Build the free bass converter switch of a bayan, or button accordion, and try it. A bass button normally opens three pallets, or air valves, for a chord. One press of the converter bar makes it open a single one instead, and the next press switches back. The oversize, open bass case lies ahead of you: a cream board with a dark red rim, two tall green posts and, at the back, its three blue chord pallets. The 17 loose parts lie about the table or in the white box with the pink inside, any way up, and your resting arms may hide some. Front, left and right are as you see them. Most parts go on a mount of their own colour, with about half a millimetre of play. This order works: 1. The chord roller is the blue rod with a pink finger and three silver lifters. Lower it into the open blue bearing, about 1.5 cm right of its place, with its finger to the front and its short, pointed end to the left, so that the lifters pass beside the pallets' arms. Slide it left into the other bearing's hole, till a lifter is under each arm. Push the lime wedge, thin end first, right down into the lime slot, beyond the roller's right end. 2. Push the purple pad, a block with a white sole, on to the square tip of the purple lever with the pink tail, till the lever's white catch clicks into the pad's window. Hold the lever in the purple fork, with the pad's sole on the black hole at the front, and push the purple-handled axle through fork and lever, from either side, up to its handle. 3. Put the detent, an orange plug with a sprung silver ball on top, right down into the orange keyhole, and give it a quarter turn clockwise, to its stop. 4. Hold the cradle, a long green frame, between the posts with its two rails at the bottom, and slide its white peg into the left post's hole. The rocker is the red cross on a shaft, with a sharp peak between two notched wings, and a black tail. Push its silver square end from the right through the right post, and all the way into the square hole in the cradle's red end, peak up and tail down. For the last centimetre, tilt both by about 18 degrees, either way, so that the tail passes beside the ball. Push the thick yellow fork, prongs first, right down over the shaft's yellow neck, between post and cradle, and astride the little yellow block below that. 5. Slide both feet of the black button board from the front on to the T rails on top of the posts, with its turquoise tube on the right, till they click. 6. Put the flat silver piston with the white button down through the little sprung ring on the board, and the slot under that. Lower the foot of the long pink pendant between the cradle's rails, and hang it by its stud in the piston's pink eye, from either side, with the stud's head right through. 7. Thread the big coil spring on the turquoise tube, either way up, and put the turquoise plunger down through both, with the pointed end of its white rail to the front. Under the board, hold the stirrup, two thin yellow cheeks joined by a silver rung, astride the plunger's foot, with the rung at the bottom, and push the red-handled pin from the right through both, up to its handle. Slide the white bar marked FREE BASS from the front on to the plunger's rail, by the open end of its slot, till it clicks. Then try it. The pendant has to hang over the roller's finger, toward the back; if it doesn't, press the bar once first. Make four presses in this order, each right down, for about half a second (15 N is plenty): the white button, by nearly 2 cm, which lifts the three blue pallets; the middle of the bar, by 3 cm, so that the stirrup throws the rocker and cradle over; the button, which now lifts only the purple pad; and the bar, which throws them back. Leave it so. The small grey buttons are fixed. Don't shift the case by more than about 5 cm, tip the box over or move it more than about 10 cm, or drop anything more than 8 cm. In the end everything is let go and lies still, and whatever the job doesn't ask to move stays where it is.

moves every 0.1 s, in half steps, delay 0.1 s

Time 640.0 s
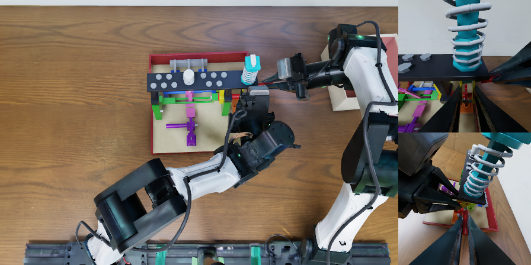C572 R539679345410543502490474596009 L533685337495524597600501504022

R560492505497514497493 L497502505
R558492505497514497493 L497502505
R558492505497514497493 L497500505
R558492505497514497493 L497502505
R558492505497514497493 L497502505
R558492505497514497493 L497502505
R558492505497514497493 L497502505
R558492505497514497493 L497502505
R560492505497514497493 L497502505
R560492505497514497493 L497502505
R558492505497514497493 L497502505
R558492505497514497493 L497502505
R560492505497514497493 L497502505
R500500500500500500493 L497502505
L497502505
R506500499 L497502505
R508500500 L497500505
R504502501 L497502505
R502506502 L497502505
R502508502 L497500505
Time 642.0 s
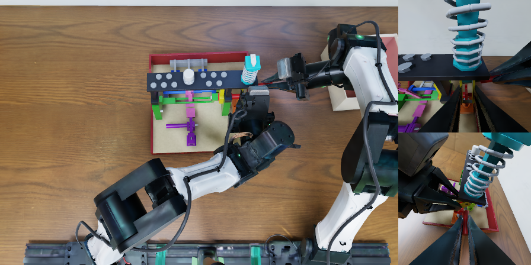C572 R539679345410543502490474596009 L532685337495524597600502504022

R502510502 L497500503
R503512503
R503512505
R503514507
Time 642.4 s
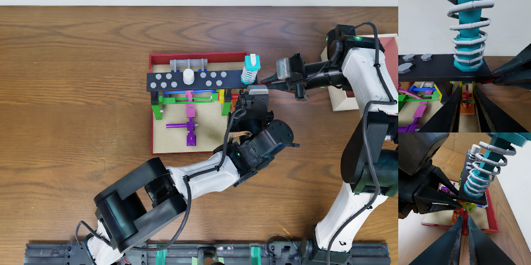C572 R538679345409542502490474596009 L532685338495525597600502505022

R503516507
R503516507
R505516505
R505514505
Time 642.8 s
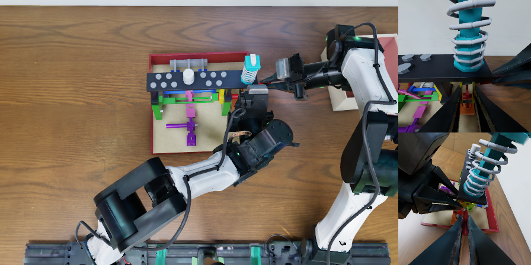C572 R538680345410543503490474596009 L532685338495525597600502504022

R505514505
R505514505
R505514505
R505514505
R505514505
R505514505
R505514505
R503512505
R505512503
R507508504
R511504505
R509504504
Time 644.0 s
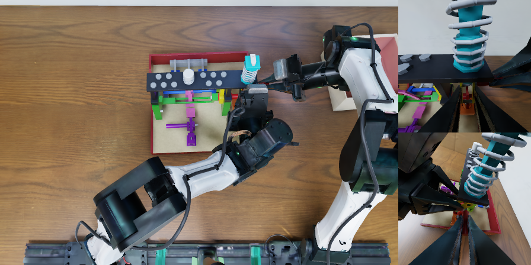C572 R537681345409542501489475596009 L532685338496525597600502504022

R509504504
R505502503
R505502503
R505502503
R506502501
R506500501
R506500501
R503500503
hold
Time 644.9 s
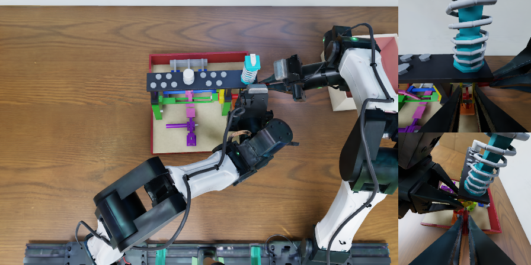C572 R538682345410543501490475596009 L532685338496525597600502504022

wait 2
R512496503501500496492
R523496505500502492492
R531494509503502488492
R530490511505500487492
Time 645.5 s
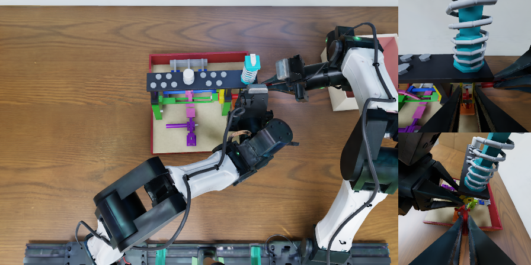C572 R540682345411545502491477597009 L532685338496525597600502504022

R529488508506498483492
R531488509509498479492
R535488508508498473492
R538484504507496469492
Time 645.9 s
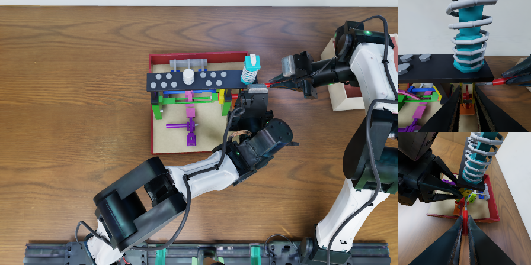C572 R545681346415552503490479597009 L532685338495525597600502504022

R544490497503502476492
R549500490502510484492
R558510478495520495492
R561512464489526504492
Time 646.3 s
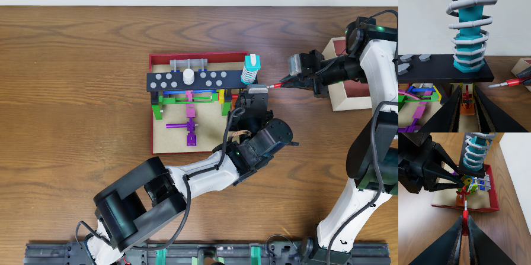C572 R552682346420560504492483598009 L532685338495525597600502504022

R568512454487536512492
R573514447486544517492
R564524444487544522492
R552534448489542522492
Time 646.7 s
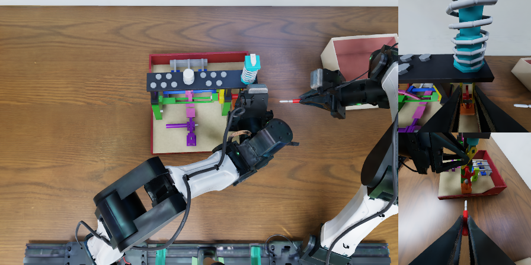C572 R566691338420558514514494599009 L532685338495525597600502504022

R528546459494530519492
R513550470497522516492
R500550482500514510492
R495558485500510510492
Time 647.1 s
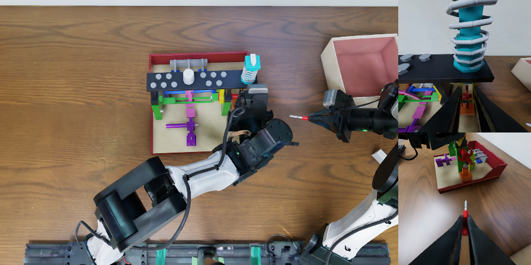C572 R573702331419553526531500595009 L532685338495525597600502504022

R492556488498506510492
R490556488496502509492
R491544494498502508492
R493538496501502506492
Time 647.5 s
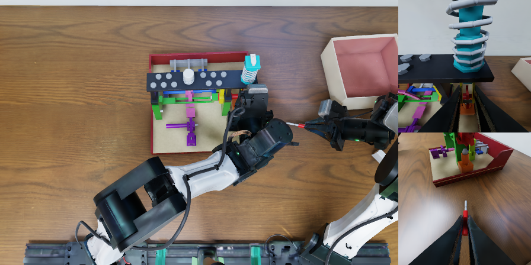C572 R574713330420553528533501594009 L532685338495525597600502504022

R493520496501502506492
R493506494499500506492
R493498496
R494496501
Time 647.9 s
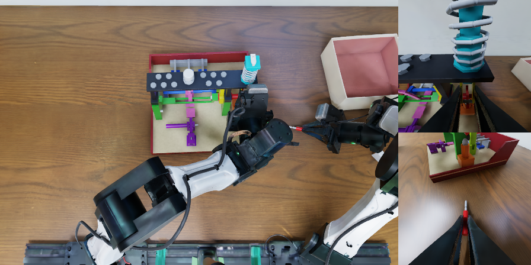C572 R573717329419552528534502594009 L532685338495525597600502504022

R494496501
R496496501
R496496499
R496498499
R496498499
hold
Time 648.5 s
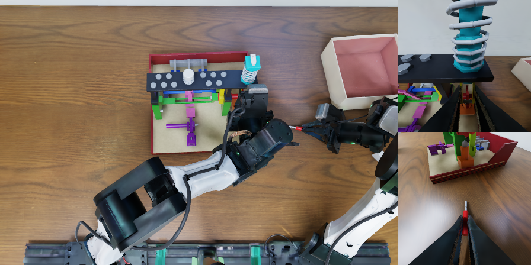C572 R573717330419551528534502594009 L532685338495525597600502504022

hold
R497506497502500500509
R496510499
R494512501
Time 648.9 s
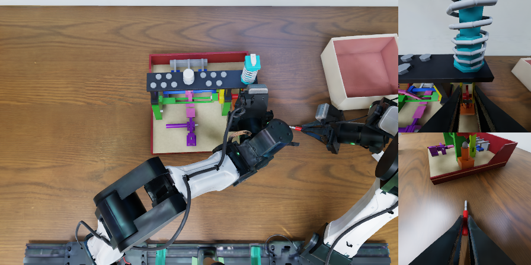C572 R573717329418550528534502594009 L532685338495525597600502504022

R493514503502498500500
R491516502
R492520500
R494522499
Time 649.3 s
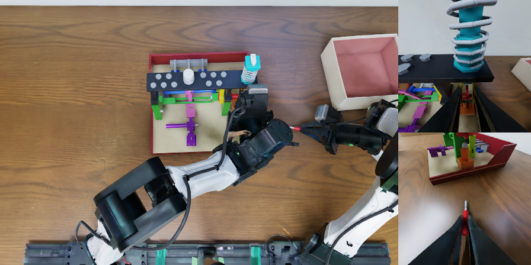C572 R572718330417548530535501594009 L532685338495525597600502504022

R495526497497496495500
R495526495495494495500
R497524493493494492500
R499524496494494489500
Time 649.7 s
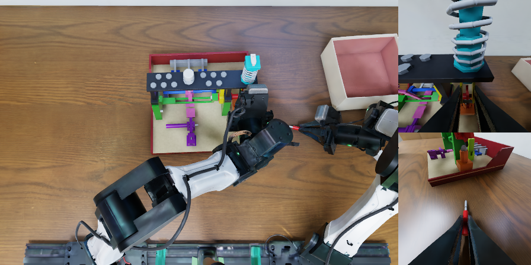C572 R571718330416544531535501594009 L532685338495525597600502504022

R501522496497494487500
R501522496495494487500
R499522494494494489500
R501520494494494489500
R503520495496496489500
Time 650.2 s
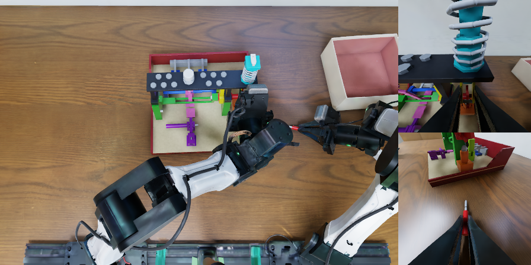C572 R571718330416545531535502594010 L532685338495525597600502504022

R503516497496496491500
R503510497497498493500
R502506498
hold
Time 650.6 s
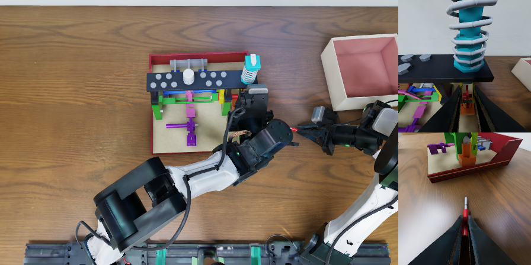C572 R571720330417548528533502594010 L532685338495525597600502504022

hold
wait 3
R502502498500500498514
R502502500500500498506
R500494502
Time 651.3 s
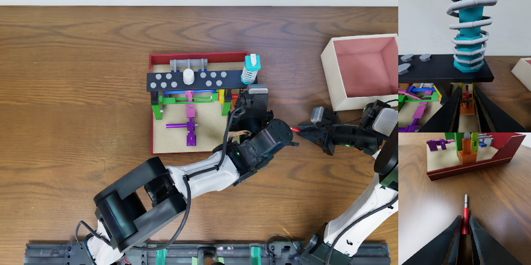C572 R571721329418550528533501595017 L532685338495525597600502504022

R498494500
R500494500
R500496500
R500496502
R500496502
R498496502
R498496502
R498496500
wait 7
R498498500500500502484
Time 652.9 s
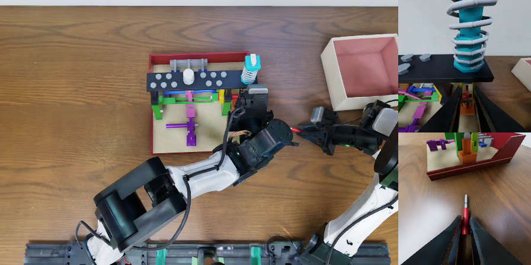C572 R571721329418550528533501595016 L532685338495525597600502504022

R500498502500500502484
R501498504502500500492
R503498505502500500492
R501498504502500500492
R501498504
R501498504
R502498502
R501498504
R501498504
R501498504
R501498504
R501498504
R501498504
R501498504
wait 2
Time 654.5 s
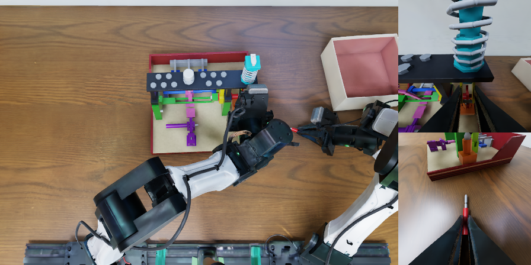C572 R571721329418550528533502595009 L532685338495525597600502504022

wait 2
R500476500
R500456500
R500430502
R503408507505500497492
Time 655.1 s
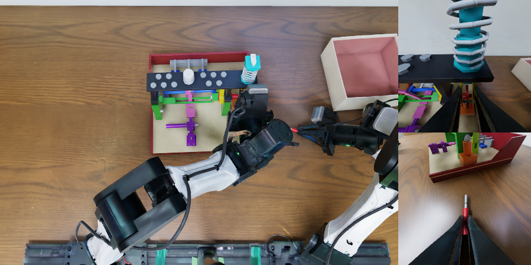C572 R571720328417549526532505594009 L532685338495525597600502504022

R505398515510498494492
R504400517510498494492
R500404518509496496492
R494404519509492496492
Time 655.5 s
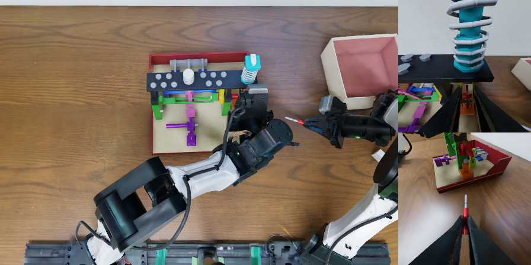C572 R572706330417549526532505595009 L532685338495525597600502504022

R479404530511486494492
R469404538513480495492
R450410548513472495492
R438420558513466495492
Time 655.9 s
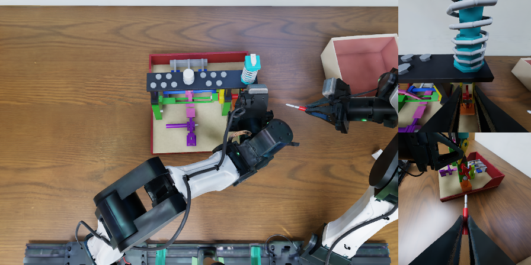C572 R568692336415549520524503597009 L532685338495525597600502504022

R433448553509464496492
R438474540505470497492
R456486523502478498492
R464488515502482498492
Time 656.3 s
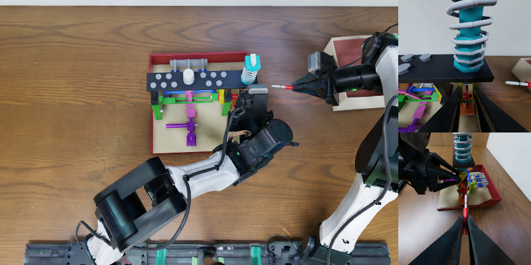C572 R557682345413549507506498600009 L532685338495525597600502504022

R469488512503484497492
R468490507503486497492
R472494504500488498492
R478496497498492498492
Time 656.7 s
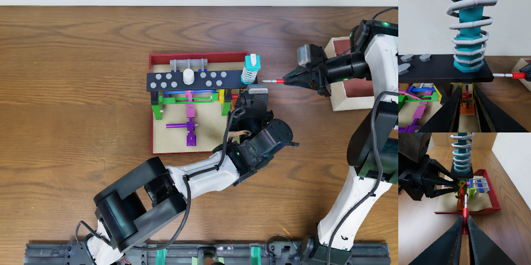C572 R552680348413549501498495600009 L532685338495525597600502504022

R483498492
R484494488
R483494486
R483492484
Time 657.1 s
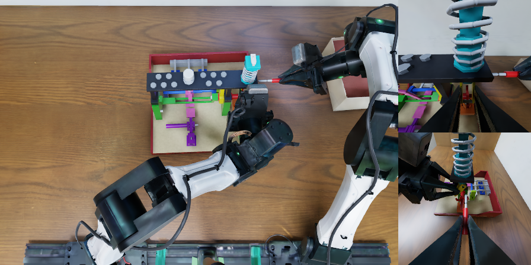C572 R549680348413550499495494600009 L532685338495525597600502504022

R484490480
R488484481
R492482482
R493480484
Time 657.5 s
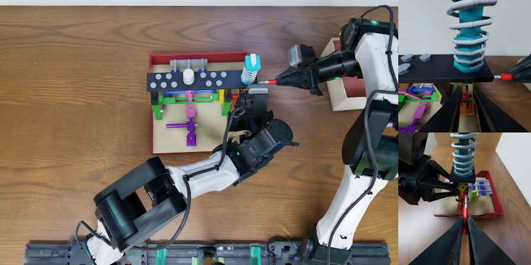C572 R548681348413550498495495600009 L532685338495525597600502504022

R493480484
R493480484
R493480484
R495482487
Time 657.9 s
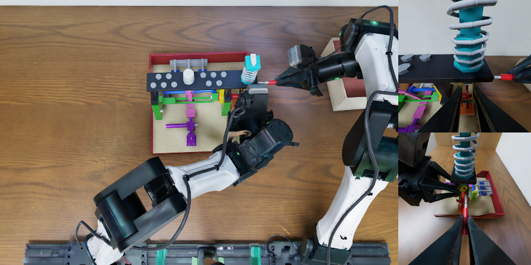C572 R547680347413550498495495600009 L532685338495525597600502504022

R498492491
R501500496
R500504498
hold
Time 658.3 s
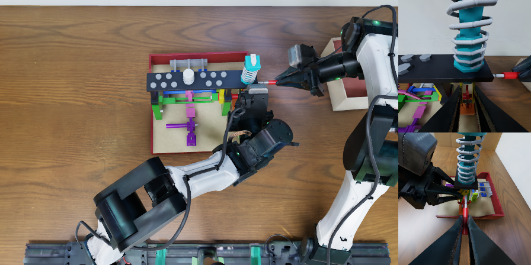C572 R547678346414550498495495600009 L532685338495525597600502504022

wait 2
R496504499494498501492
R492504500490498500492
R491504504492498498492
R492506510494500499492
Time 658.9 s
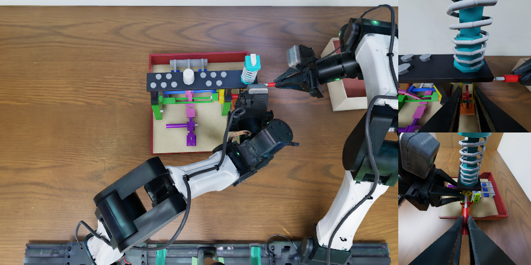C572 R546678344414550496495499600009 L532685338495525597600502504022

R493508511
R495508511
R497508512
R499508512
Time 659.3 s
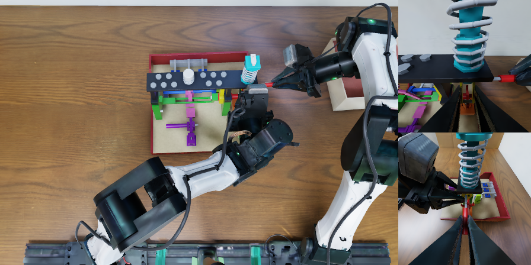C572 R544678344414551495495501600009 L532685338495525597600502504022

R501508513
R501508513
R501508513
R501508513
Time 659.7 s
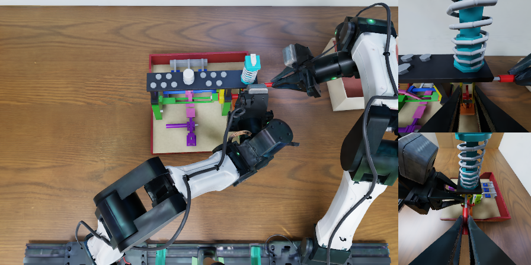C572 R544678344414551495495502600009 L532685338495525597600502504022

R502508511
R502508509
R502508509
R500508508
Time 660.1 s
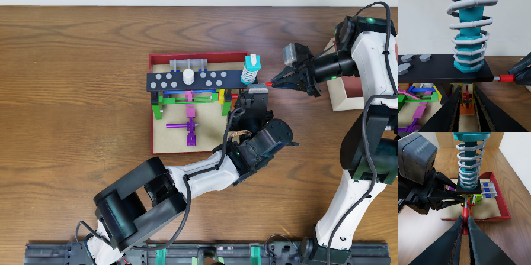C572 R544678344414551494495503600009 L532685338495525597600502504022

R501508506
R501506506
R501506506
R501506506
R501506506
R501506506
R501506506
R501506506
R501506506
R504508509
R509508514502502498492
R509508514
R508508512
R506508510
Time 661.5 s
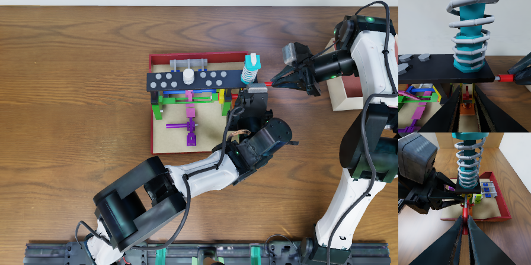C572 R544678345414551494495503600009 L532685338496525597600502504022

R506508510
R506508510
R506508510
R506508510
R506508510
R506506510
R506508510
R506508510
R506506510
R506508510
R506508510
R506506510
R506508510
R506508510
R506506510
R506506510
R510506508
R513504505
R513504505
R513504507
R513504505
R513504505
R513504505
R513504505
R513504505
R513504505
R511504505
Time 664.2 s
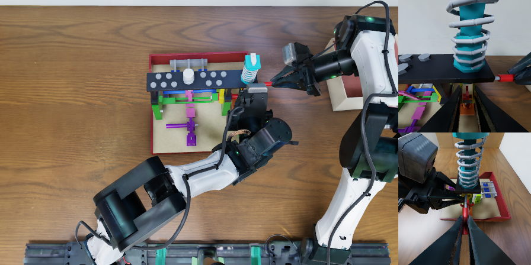C572 R545678345414551494494502600009 L532685338496525597600502504022

R508502500
R496494491
R494492490
R494492490
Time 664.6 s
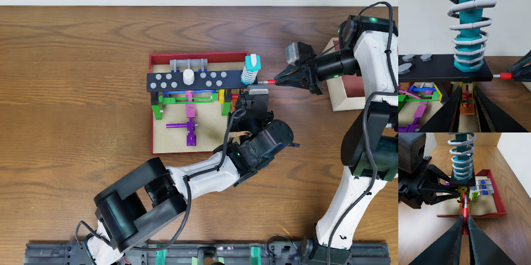C572 R547680347415552496496500600009 L532685338495524597600502505022

R493492492
R493492494
R495492495
R497492497
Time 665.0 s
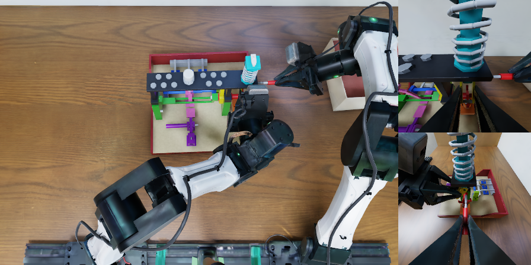C572 R547680347414552496496502600009 L532685338495524597600502505022

R497494497
R498494498
R498494498
R493494496
R487494495502498500492
R485496495
R484498497
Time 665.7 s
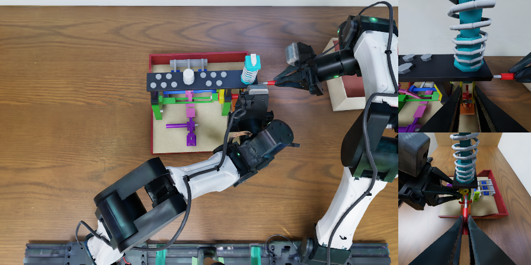C572 R546679346415552495495501600009 L532685338495525597600502505022

R490500498
R494500499
R494500499
R494500499
R496500499
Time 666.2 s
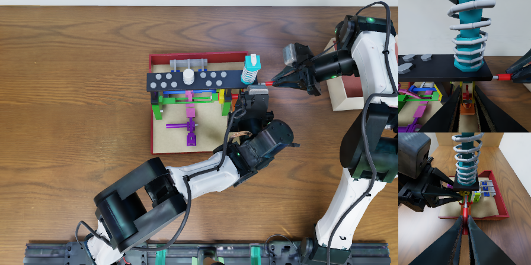C572 R545679346415552495494500600009 L532685338495525597600502505022

R496498499
hold
hold
hold
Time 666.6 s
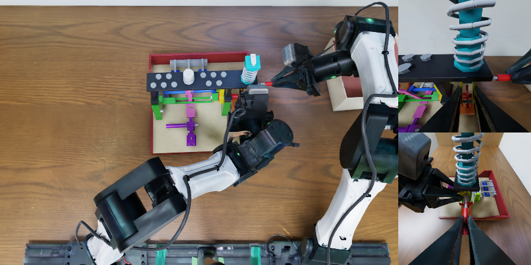C572 R545679345415552495495501600009 L532685338495525597600502505022

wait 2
R498500500
R496500501
R496500501
R496500501
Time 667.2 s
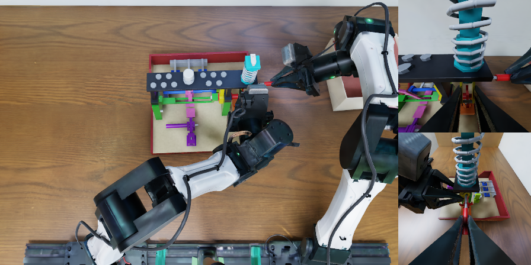C572 R544679346414551495495501600009 L532685338495525597600502505022

R496498501
R496498501
hold
hold
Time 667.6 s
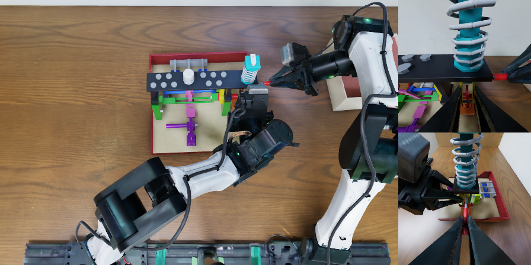C572 R543679346414551495495501600009 L532685338495525597600502505022

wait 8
R496500499
R494500501
R490500498
R488500497
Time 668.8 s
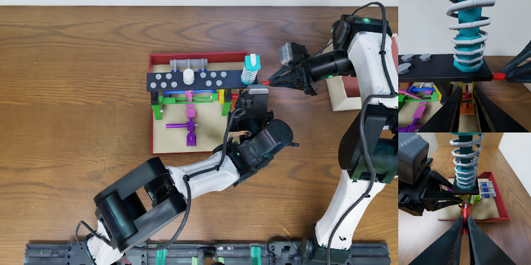C572 R543679346414552495495501600009 L532685338495525597600502504022

R488500497
R489500495
R495500497
R497500497
